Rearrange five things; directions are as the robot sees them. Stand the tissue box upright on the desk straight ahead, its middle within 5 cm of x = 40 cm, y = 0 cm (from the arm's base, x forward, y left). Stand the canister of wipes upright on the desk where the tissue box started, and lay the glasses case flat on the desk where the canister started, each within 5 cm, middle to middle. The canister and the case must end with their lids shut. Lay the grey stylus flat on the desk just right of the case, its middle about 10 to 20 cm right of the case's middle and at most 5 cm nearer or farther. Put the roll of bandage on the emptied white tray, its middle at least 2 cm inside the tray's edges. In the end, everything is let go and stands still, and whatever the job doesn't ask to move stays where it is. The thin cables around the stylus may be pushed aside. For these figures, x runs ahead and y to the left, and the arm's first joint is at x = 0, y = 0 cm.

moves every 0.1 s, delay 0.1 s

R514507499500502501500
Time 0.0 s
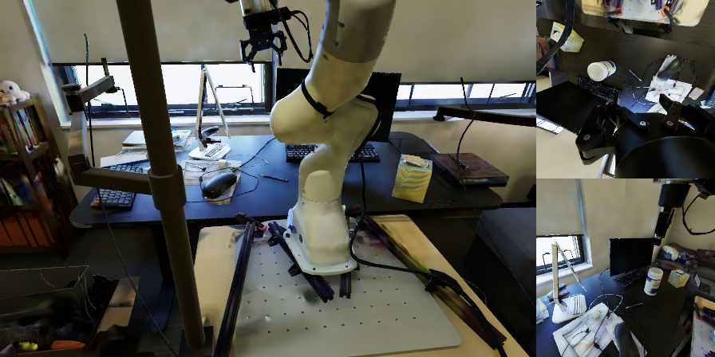C528 R498546515518598511405521475087e529476395

R528514498500505501500
R550524497500508502500
R567530497500510503500
R578534495501511504473
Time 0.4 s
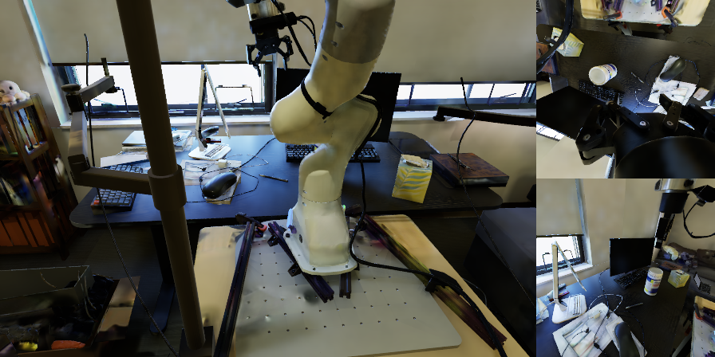C528 R507551515517598508403518482087e530476394

R583535493502511503473
R583535491502511503477
R581535490502511503486
R579535490502511503500
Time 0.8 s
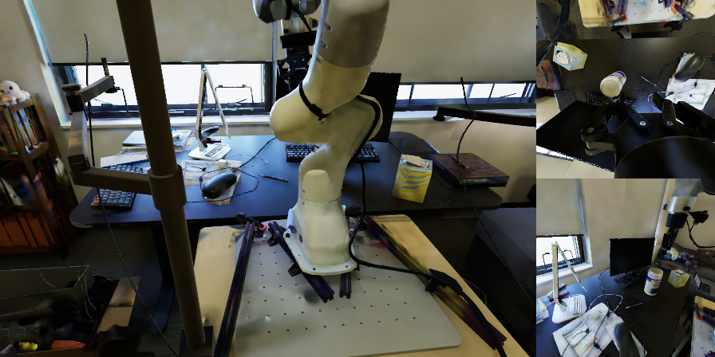C528 R532563514514599505401514495061e530477392

R579535491502511503500
R579536492501511502500
R579537494501511502500
R579538496500511502500
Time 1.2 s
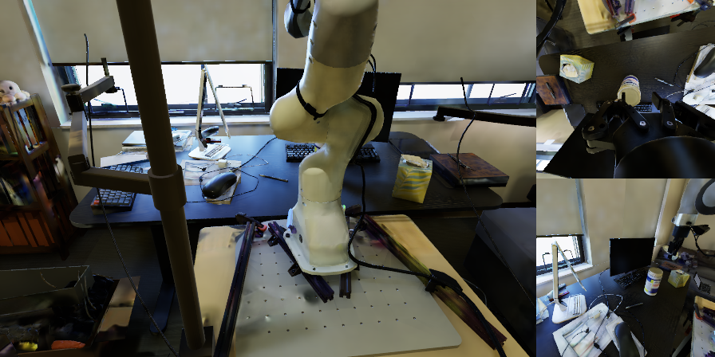C528 R556573511510599504401510509061e531476394

R580539497500511503500
R581539498499511503500
R582539498499511502500
R583538499498511502500
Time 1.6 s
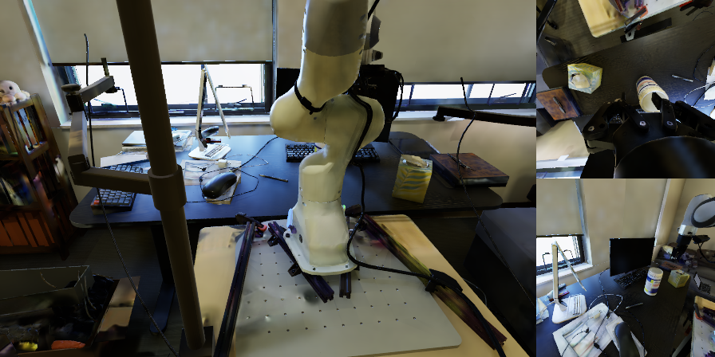C528 R579585509506600504403505522061e534474404

R584537501498511502500
R584537503498511503500
R584538504498511503500
R581537505498511503500
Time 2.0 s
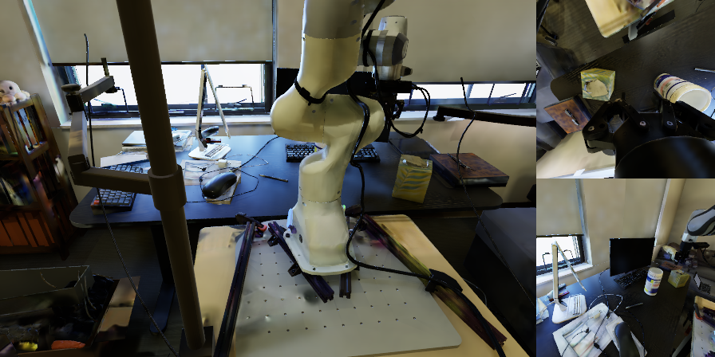C528 R602596507503600502406503534061e540474419

R578535505498510503500
R564528506499508502500
R551521506499506501500
R533512507
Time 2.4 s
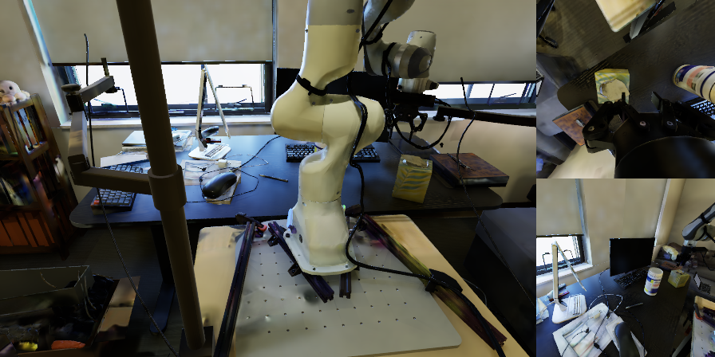C528 R621606506500600500410500544061e546477436

R519505507
R511500506
R507497505
R505497504
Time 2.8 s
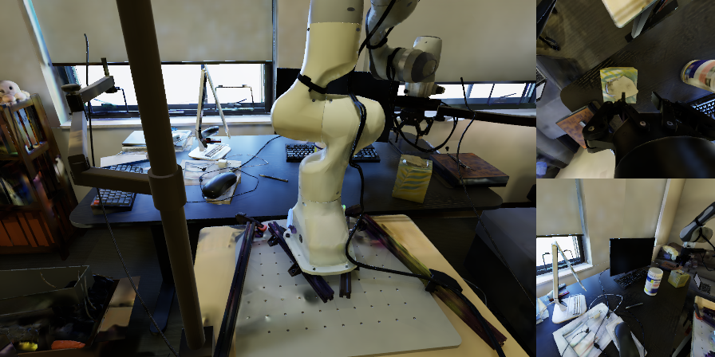C528 R624607507501600499411501545061e548479441

R505497503
R504498502
R504499500
R502500499
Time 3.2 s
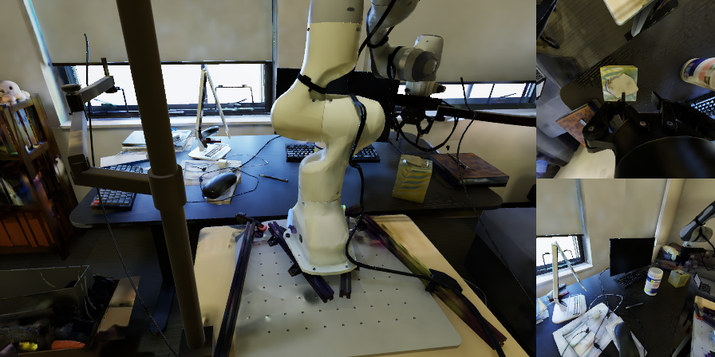C528 R625607508501600500410500545061e548479441

hold
hold
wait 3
R500513499
R501526498
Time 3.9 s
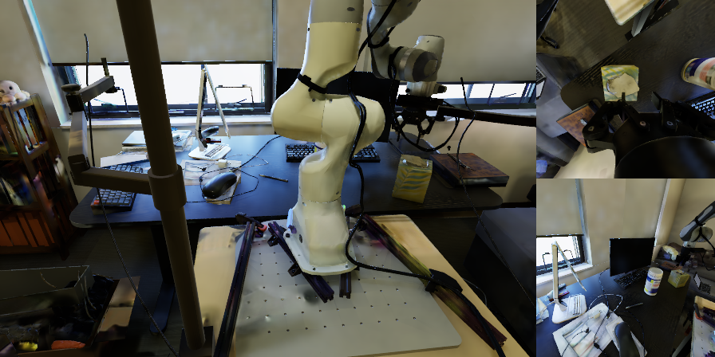C528 R625607508500600500410500545061e549479443

R502541498
R503551498
R502550498
R500545499
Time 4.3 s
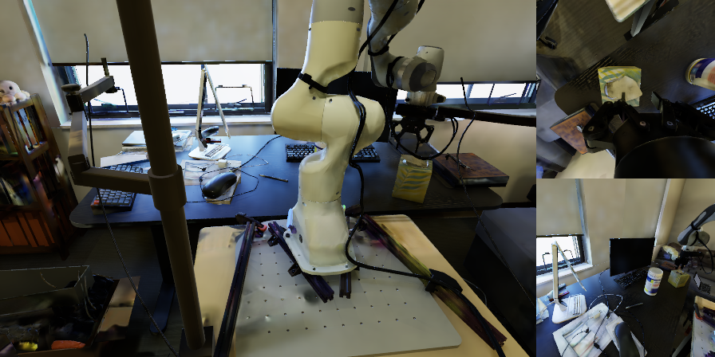C528 R626620507499600499411500545061e552483450

R500537500
R499530501
R500524501
R500520502
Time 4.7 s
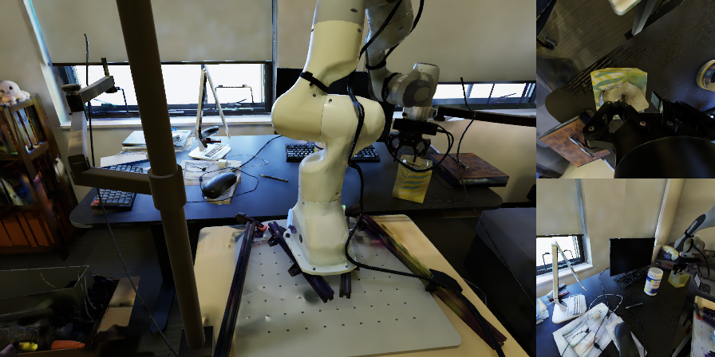C528 R626630506499600499411500545061e554487456

R500513502
R500507502
R500502503
R500500503
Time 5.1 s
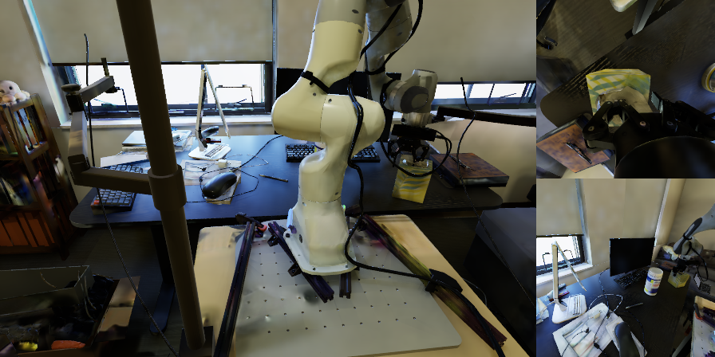C528 R626632506499600499411500545061e555488458

R500500504502500499460
R500500503502500499460
R500500502501500499460
R499500501501500499460
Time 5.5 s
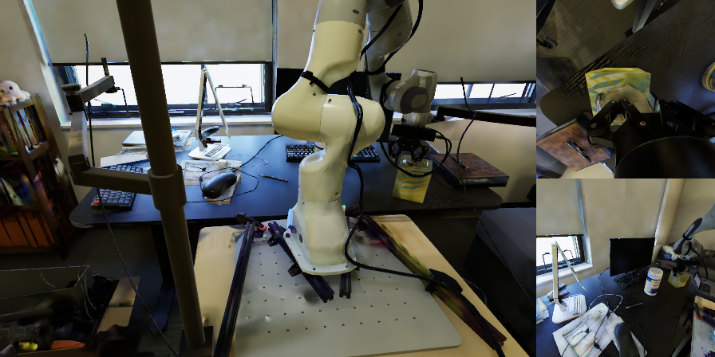C528 R626632507500600500411500545034e555488457

R499500500500500500460
R498500499500500500470
R499500498500501500479
R499500497500501500487
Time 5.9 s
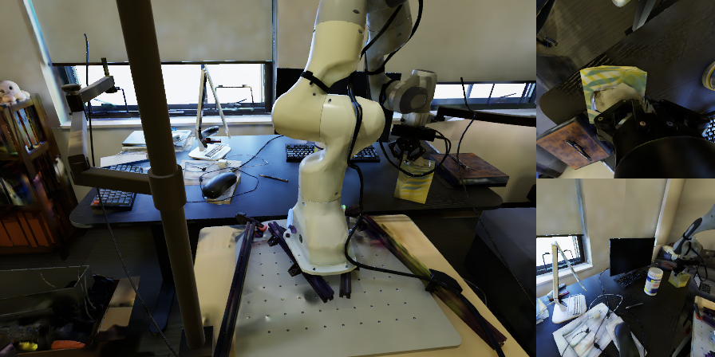C528 R626632507500600500410500544012e555488457

R499500497500501500487
R499500498500500500487
R498500498
R498500498
R498500498
R498500498
R498500498
R499500498
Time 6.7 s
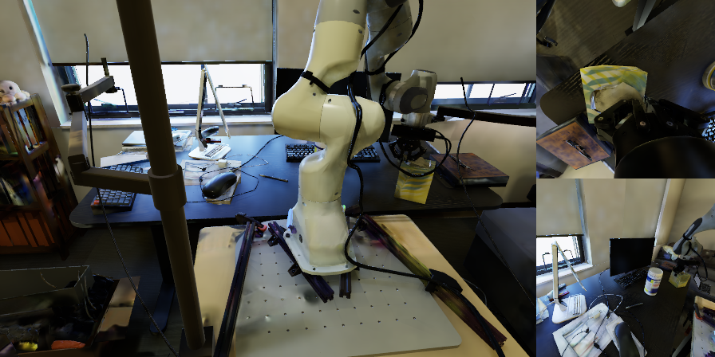C528 R626632507501600501411500545012e555488457

R499500498
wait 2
R498486499499501500490
R497473499499502500490
R480459501499507500490
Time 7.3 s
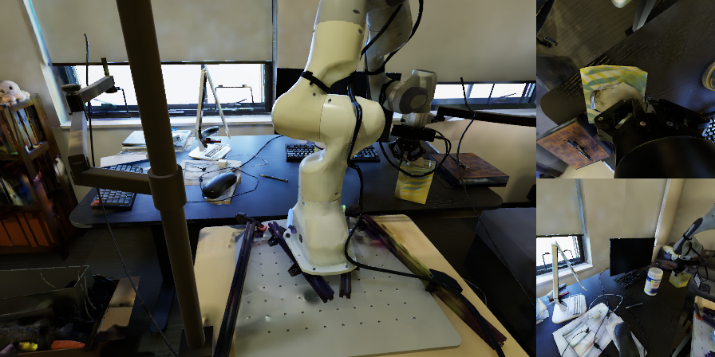C528 R625631507501600500411501546012e553486454

R463448504500511500490
R441449504500515501490
R426453502500517501490
R419462496500518501490
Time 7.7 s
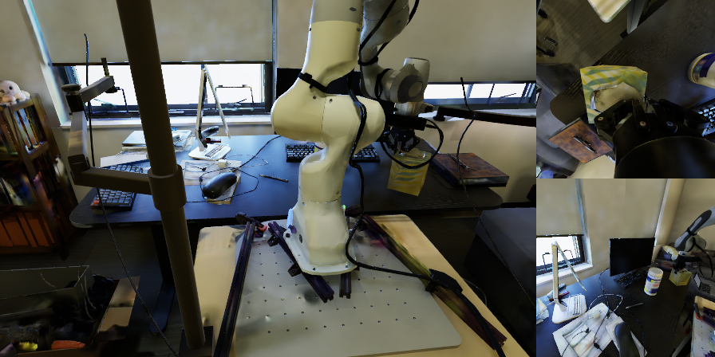C528 R613620509501600500417501556012e548481446

R418468492500518501490
R419473489501518501490
R420476489501519500490
R420478489501519500490
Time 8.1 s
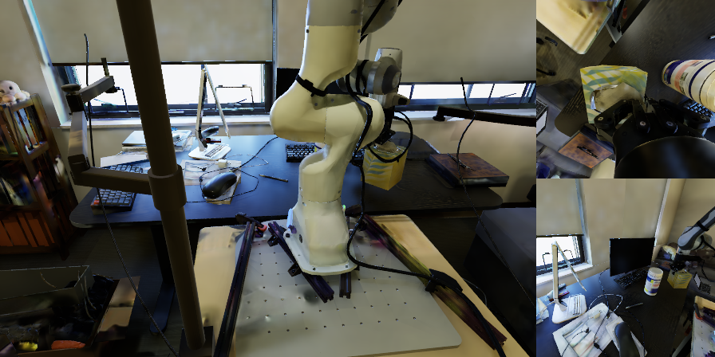C528 R589615507500600499429501570012e541475430

R420480489500519500490
R421484490500519499490
R422486492500519499490
R424490496500519499490
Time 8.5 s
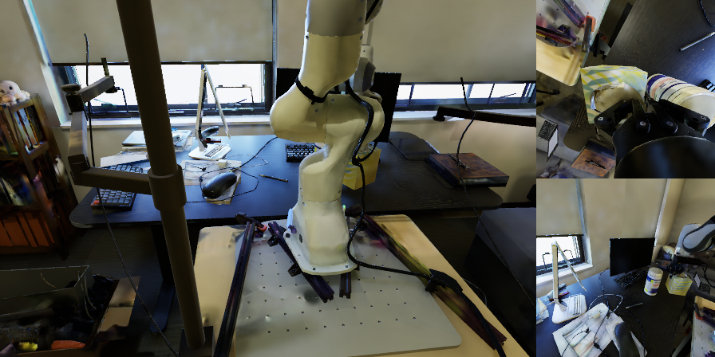C528 R564613505500600500443500582012e536473418

R424493500500519499490
R425498509500519499490
R425503517500520500490
R430512529501520500490
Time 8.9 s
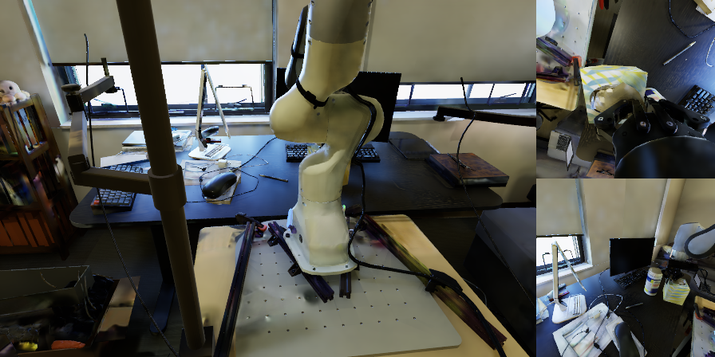C528 R541613504501600499458501591012e532473415

R435520540501520501490
R448532546500519501490
R459541550498518501490
R474542542498514501490
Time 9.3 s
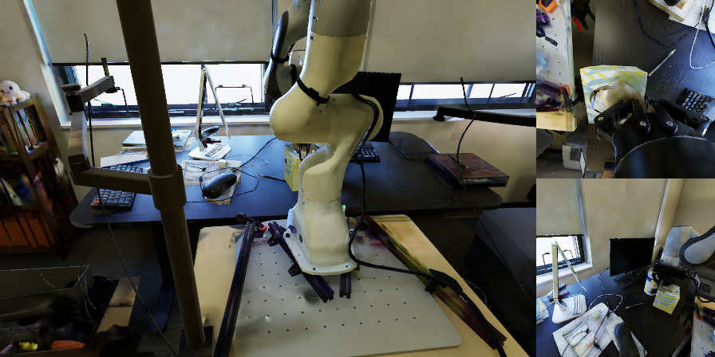C528 R525619511502600502475499597012e529474425

R484541534498510501490
R491535525498506501490
R494528520499503500490
R495517517
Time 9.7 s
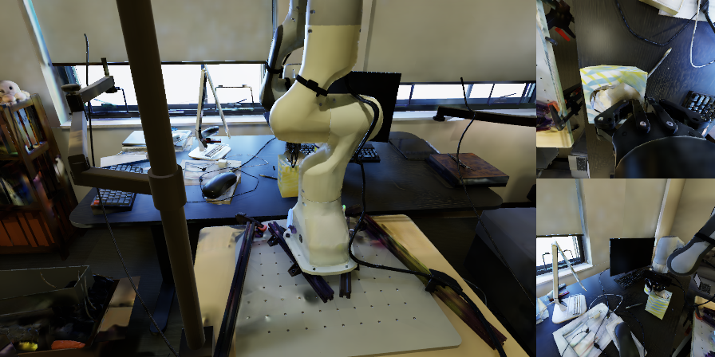C528 R522630516500600500482500598012e528477440

R496508516
R497503515
R497500515
R497500514
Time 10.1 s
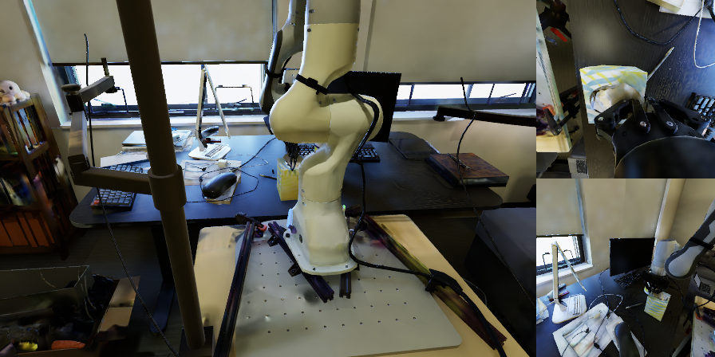C528 R521632516500600500482500598012e528478444

R497500514
R498501512499501500540
R499501507499501500540
R500502503498501500540
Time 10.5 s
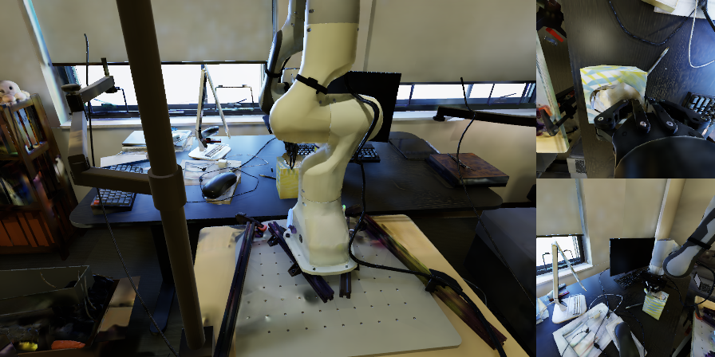C528 R520632520500600501483499599022e528478446

R501501499498500500539
R501500497499500500531
R501499497499500500522
R501499497500500500513
